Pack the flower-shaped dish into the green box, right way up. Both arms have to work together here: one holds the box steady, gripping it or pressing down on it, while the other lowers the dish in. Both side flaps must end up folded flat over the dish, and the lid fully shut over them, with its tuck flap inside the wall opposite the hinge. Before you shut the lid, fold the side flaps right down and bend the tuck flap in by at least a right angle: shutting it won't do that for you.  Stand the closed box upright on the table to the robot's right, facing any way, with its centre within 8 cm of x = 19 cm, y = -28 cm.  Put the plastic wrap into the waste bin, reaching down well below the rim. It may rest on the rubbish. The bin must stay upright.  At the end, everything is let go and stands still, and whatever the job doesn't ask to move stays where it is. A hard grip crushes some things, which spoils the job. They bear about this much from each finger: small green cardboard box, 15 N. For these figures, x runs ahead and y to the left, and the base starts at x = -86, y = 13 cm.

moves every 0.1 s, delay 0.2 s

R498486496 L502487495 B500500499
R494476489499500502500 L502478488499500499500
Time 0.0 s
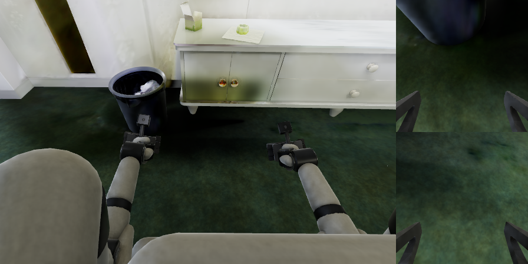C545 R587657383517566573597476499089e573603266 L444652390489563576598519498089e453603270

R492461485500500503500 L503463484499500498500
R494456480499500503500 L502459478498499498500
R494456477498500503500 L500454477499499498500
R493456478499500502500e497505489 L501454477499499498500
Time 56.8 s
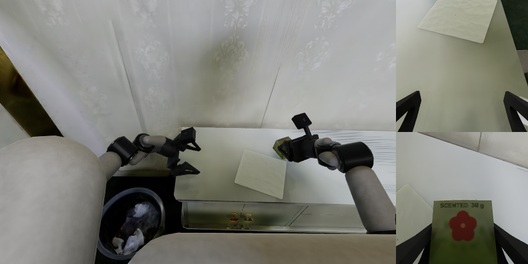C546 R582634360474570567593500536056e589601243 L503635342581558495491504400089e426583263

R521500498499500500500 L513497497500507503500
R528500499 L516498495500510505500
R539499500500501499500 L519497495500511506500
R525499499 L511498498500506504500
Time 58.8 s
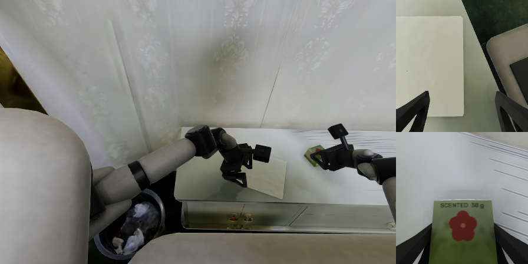C546 R610644358475570567594500534056e595597243 L541638328551583478461500408068e447584281

L510501500502500502495
L509502500502500502495
L509503499502500503495
L511502497502500502495
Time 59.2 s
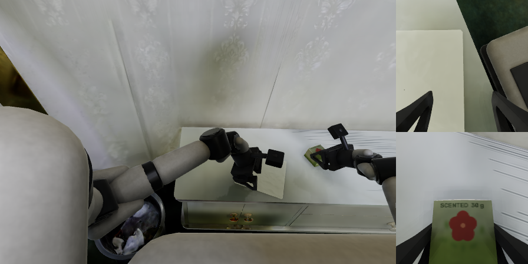C546 R610644359476570567594500534056e595597243 L547639326548585479461500408061e451584283

L509501499502500502495
L507502499502500502495
L508502498502501502495
L508502498502501502495
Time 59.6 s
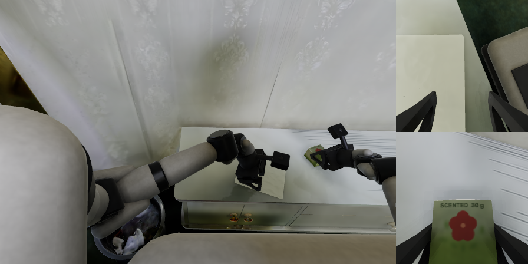C546 R611644359476570567594500534056e595597243 L550639325547586480461500408053e454584284

L506501500501500501495
L503501501
L501501502
L501501502
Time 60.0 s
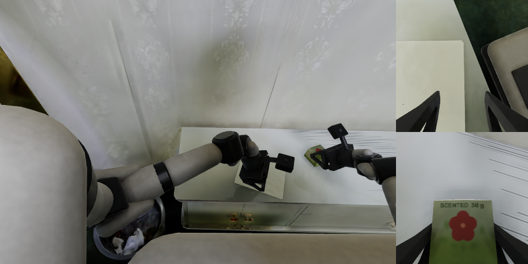C546 R611644359476570567594500534056e595597243 L552640324546587480460500408047e455585284

hold
hold
hold
hold
hold
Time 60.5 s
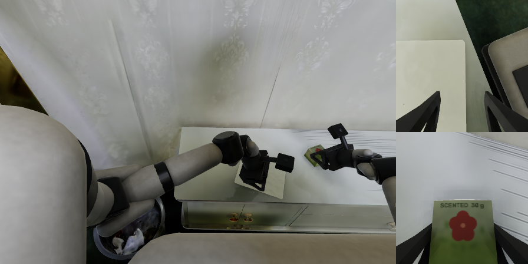C546 R611644359476570567594500534056e595597243 L552640325546587481461500408047e455585284

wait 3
R500499500500500500525
R500499500500500500525
R499498501500500500515
R498498501
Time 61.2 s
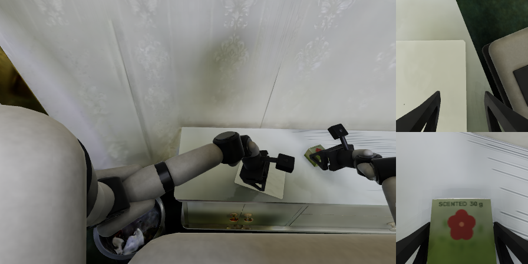C546 R611645358476570567594500534077e595597243 L552640325545587481461500408047e456585284

R498498501
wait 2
R501490496
R503481493
R508471489 L499505500
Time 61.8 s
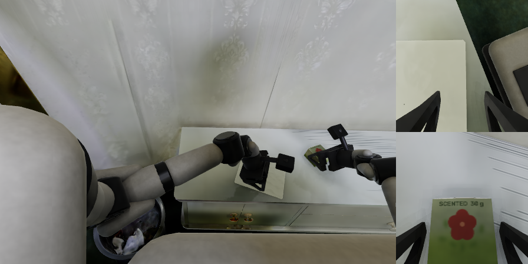C546 R610645358476571567594500534079e596596242 L552640325545587481461500408047e456585284

R511468486 L499512501500499501500
R509471485 L498514501
R512478486 L500511499
R514484488 L501507499
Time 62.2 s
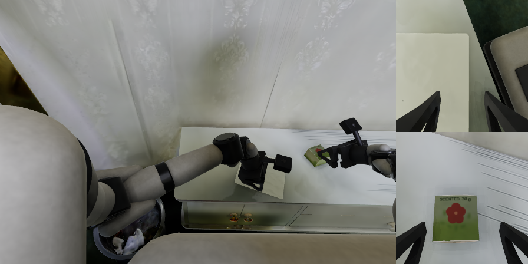C546 R615632354478570568595498533079e598595239 L551644326544588482463500407047e456585284

R514487489 L501506500
R511490491 L501504500
R509492492 L501503500
R503495496
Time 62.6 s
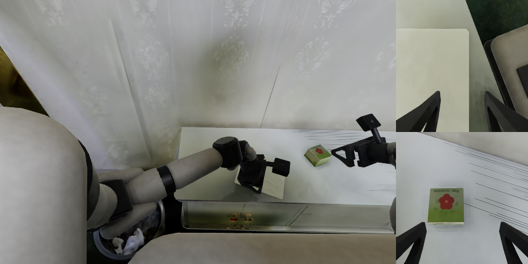C546 R621627350478570568594498533079e600593236 L551647326544588482462500407047e457586284

R503495497 L500501500
R503495496 L500502501
R505493496 L500503500
R504495496 L500503500
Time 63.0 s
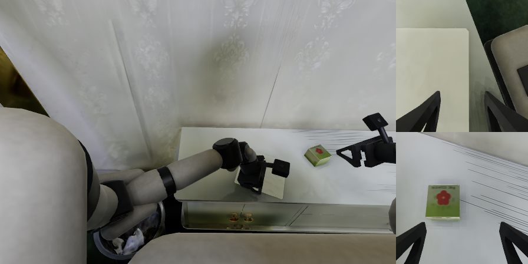C546 R623624349477570567594498534079e601592235 L551648326544588482462500408047e457586283

R504495496 L501502501
R505495495 L501503501
R504496496
R501498498
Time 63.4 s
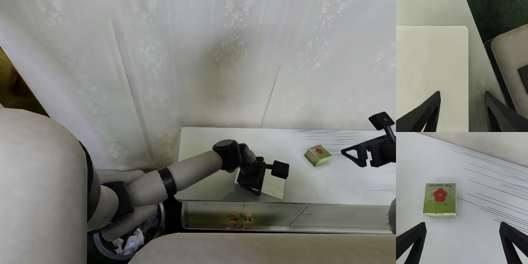C546 R625623348477570567594498534079e601592235 L551650325544588482462500408047e458587283

R499498499
R499498499
R498498499
R499498499
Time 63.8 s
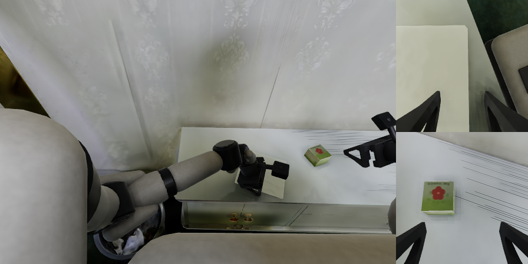C546 R626623347478571567594498533079e602591234 L551650325544588482462500408047e458587283

hold
hold
hold
hold
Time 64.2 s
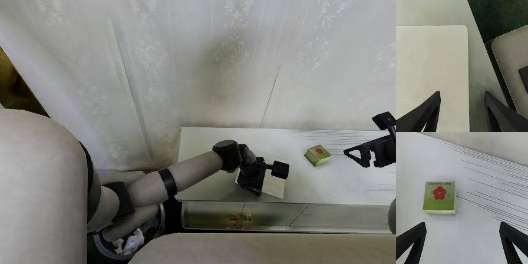C546 R626622347476570567594499534079e602591234 L551650326544588482462500408047e458587283

L499500500500499500460
L500501500500499500460
L501501498500500500469
L500501498500500500489
L500501499500500500493
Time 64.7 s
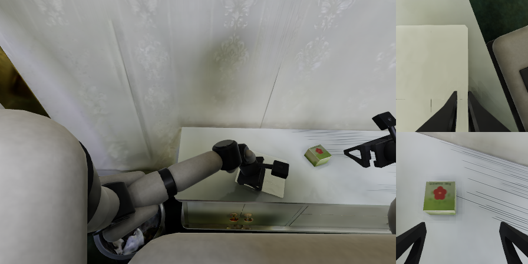C546 R626622347476570567594499534079e602591234 L551650326545588482462500407008e458587283

L500501499500500500493
L499501499500500500493
L501504498
L501504498
L500504498
L499503498
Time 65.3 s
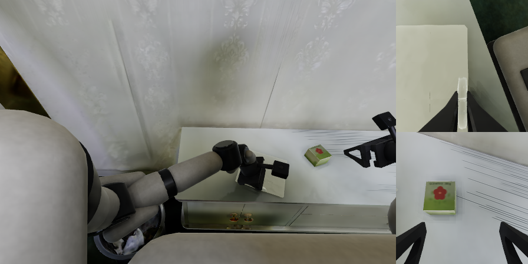C546 R626622347476570567594499534079e602591234 L552650326545587483462501407008e458587283

L498503498
L498503498
L500500500
hold
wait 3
